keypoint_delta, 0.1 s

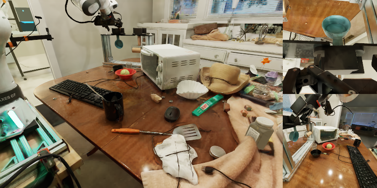R -205 70 1160, 15 73 67, -97 -1 23, 84. Camera 366, -1 47 88, 100 2 0

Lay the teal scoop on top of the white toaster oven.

R509505515507494504498497506
